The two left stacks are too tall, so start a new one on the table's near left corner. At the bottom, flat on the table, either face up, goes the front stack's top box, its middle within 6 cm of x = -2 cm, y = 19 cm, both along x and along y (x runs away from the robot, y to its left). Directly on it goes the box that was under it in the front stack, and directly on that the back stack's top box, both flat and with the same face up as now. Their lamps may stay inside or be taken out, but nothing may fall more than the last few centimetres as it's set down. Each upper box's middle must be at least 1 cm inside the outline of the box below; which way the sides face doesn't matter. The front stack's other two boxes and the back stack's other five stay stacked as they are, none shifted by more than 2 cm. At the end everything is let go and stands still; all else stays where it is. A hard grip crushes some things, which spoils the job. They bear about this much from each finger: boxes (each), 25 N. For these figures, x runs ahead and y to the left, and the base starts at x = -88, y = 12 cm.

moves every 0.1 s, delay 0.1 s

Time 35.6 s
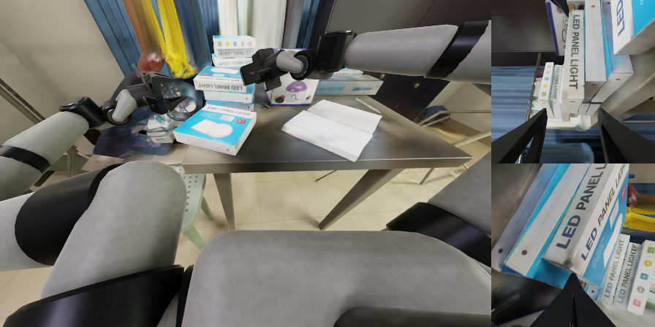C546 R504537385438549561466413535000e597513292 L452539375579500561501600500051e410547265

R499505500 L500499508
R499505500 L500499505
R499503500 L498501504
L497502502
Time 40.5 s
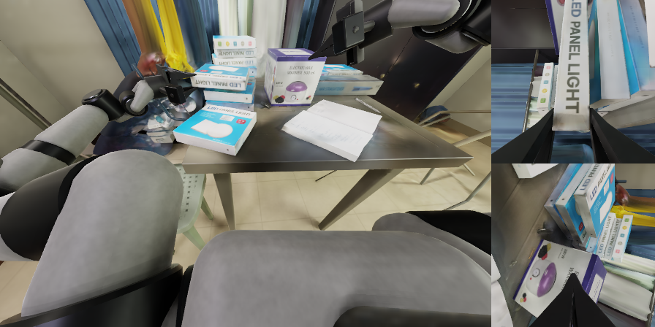C546 R542518361435550557463414534000e621528264 L461534381577501563499600499034e413550270

L499491498
L500494499
L500494499
L499495500
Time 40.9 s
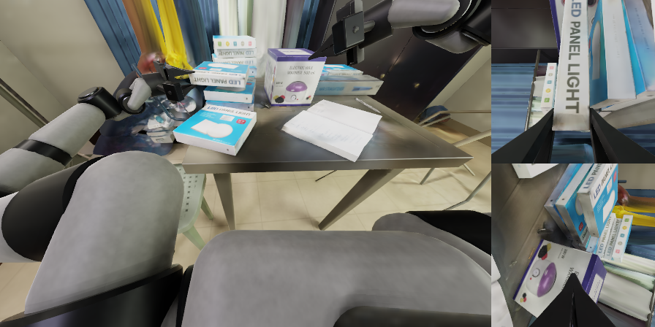C546 R542518361435550557463414534000e621528264 L461533380577501563499600499034e412549269

L499495500
L499495500
L499495500
L500496500
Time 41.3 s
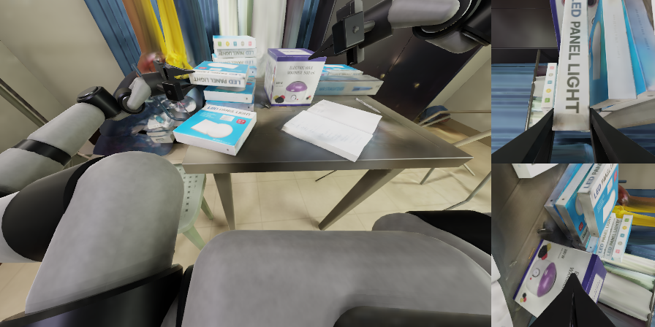C546 R542518361435550557463414534000e621528264 L461533380577501563499600499034e412549269

L500498500
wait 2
L500499494
L500500489
L499502477
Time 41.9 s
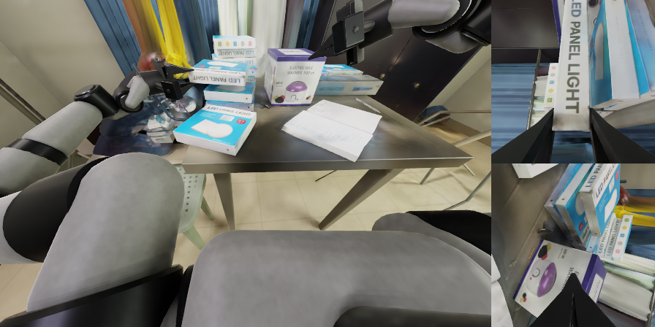C546 R542518361435550557463414534000e621528264 L461530378577500563499600501033e411548266

L497506471
L500515481497501500500e496509481
L499525480495501499500e501539482
L496522471495500499500
